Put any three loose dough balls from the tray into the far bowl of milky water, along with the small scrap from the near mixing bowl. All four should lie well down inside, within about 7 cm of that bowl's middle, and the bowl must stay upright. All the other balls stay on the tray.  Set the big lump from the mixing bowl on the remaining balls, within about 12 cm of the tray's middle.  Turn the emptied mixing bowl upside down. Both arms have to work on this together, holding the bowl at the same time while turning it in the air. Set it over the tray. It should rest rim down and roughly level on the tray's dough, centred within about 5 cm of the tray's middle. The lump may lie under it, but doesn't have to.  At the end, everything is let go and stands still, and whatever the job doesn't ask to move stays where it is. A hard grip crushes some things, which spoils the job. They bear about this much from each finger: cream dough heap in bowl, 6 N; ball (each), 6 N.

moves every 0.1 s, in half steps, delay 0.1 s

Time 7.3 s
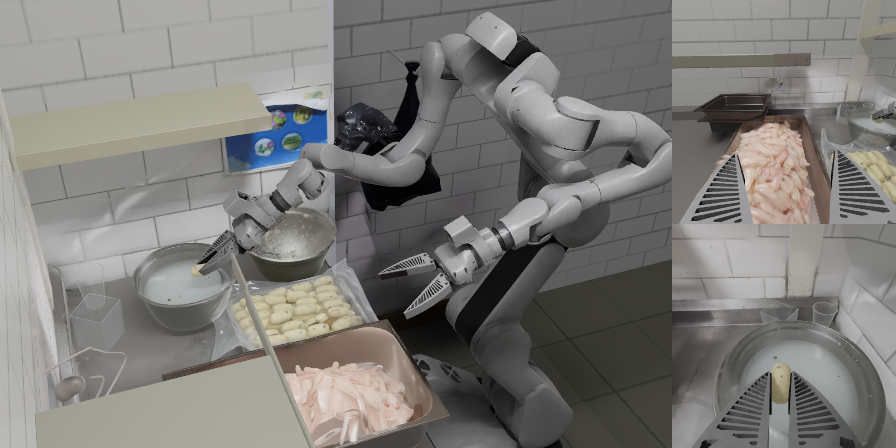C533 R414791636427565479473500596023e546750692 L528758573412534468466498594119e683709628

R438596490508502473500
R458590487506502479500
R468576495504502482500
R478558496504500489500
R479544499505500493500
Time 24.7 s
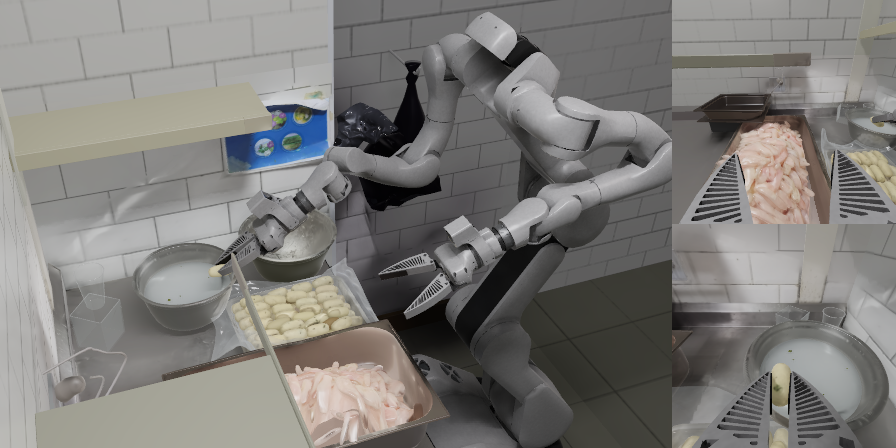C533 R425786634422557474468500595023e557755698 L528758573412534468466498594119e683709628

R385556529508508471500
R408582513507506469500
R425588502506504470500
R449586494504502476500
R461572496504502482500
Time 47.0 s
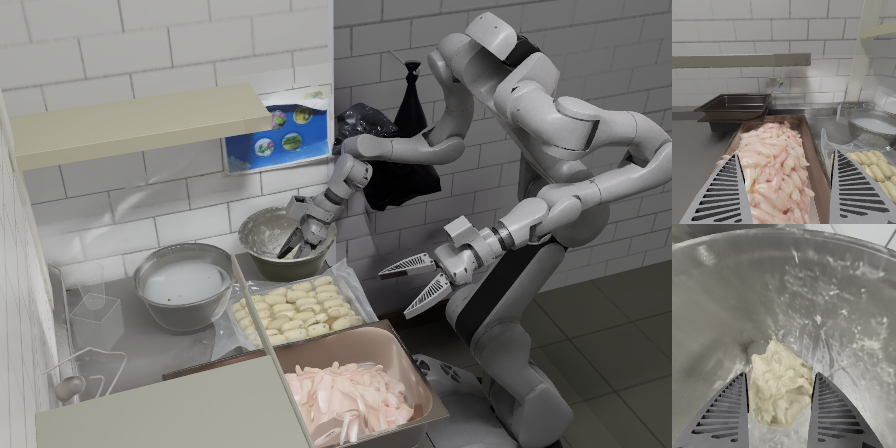C533 R462826685446583486476500597087e579758729 L528758573412534468466498594119e683709628

R496500501
R490502498
R490500498
R490498498
R492500497e484498520
R492500497e483498524
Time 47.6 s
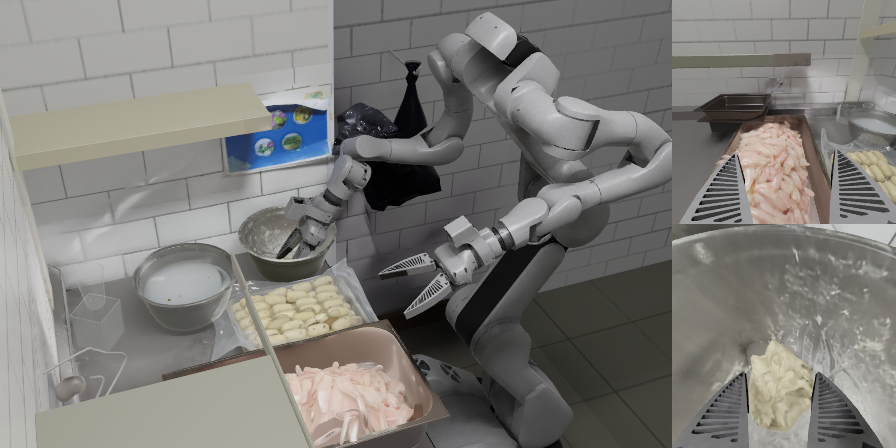C533 R462826685446583487476500597087e578758729 L528758573412534468466498594119e683709628

R494500500
hold
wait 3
R498502499
R498504499
hold
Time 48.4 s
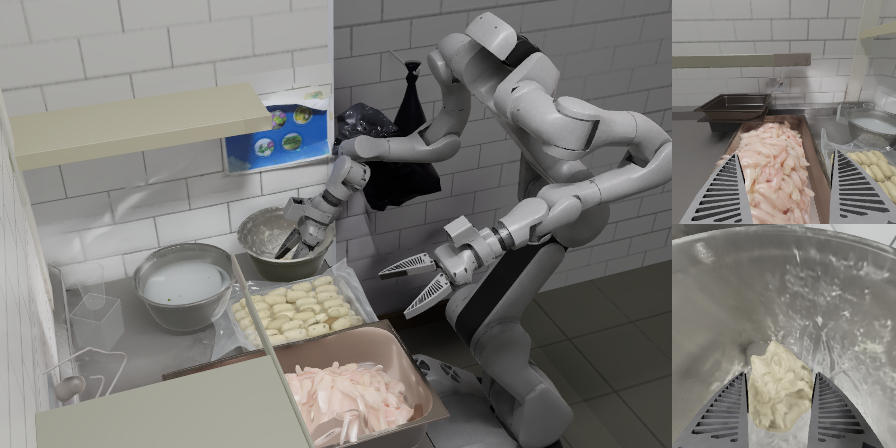C533 R461826685445583487476500597087e576758731 L528758573412534468466498594119e683709628

hold
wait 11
R501502498499500497495
R501502498499500497495
hold
hold
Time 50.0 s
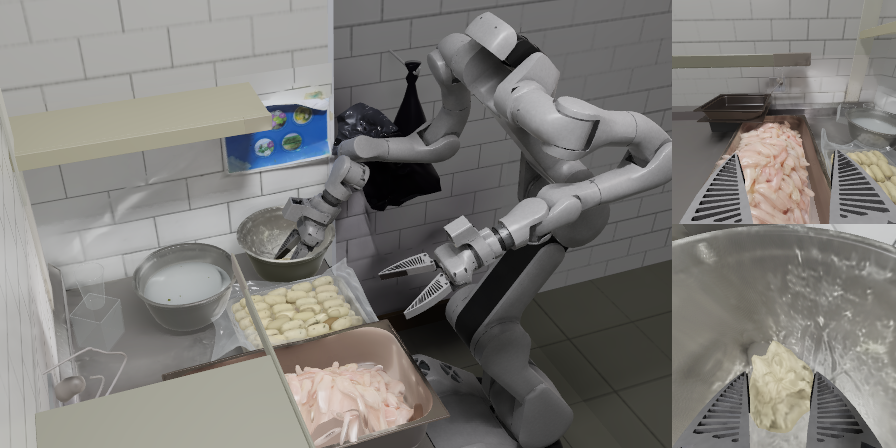C533 R460826684446583486476500597084e576758731 L528758573412534468466498594119e683709628

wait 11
R501502503500500500504
hold
hold
hold
hold
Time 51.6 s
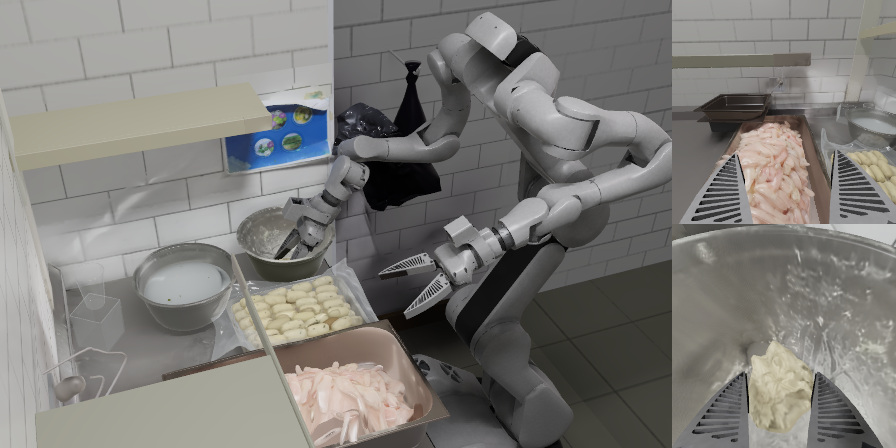C533 R460826684446583486476500597086e576758731 L528758573412534468466498594119e683709628

hold
R501502503501500498496
hold
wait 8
R502494501499500502500
R502486501500500506500
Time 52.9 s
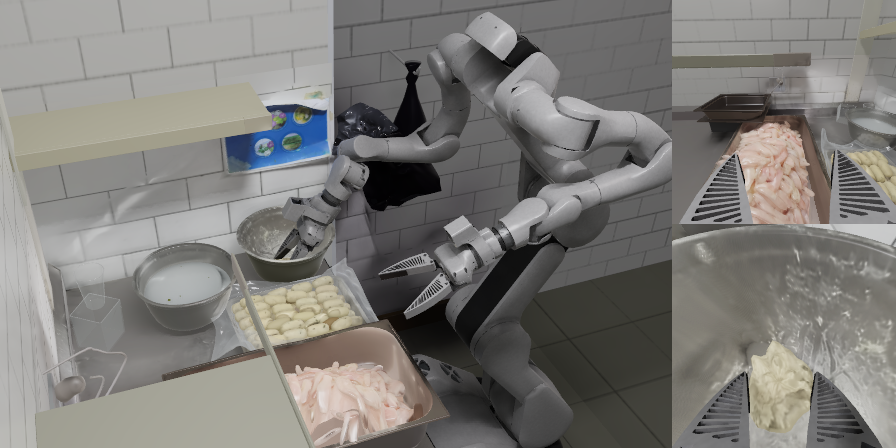C533 R460826684446583486476501597083e576757731 L528758573412534468466498594119e683709628

R499474502498502510500
R498468499498502510500
R501464498498500510500
R499460502498500512500e523492525
R499476502499500508500
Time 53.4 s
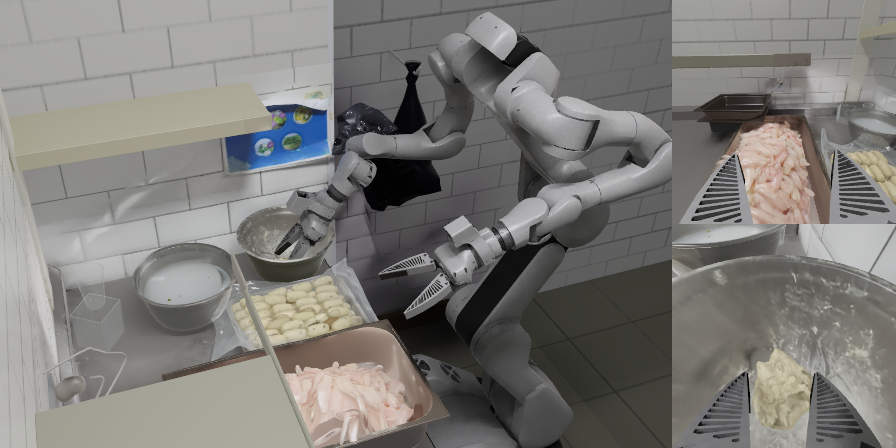C533 R460820684440578485477500597082e580757734 L528758573412534468466498594119e683709628

R500492500
hold
R498496499
R498496499
R498496499
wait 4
R492510499500502494505
R485518499502504490505
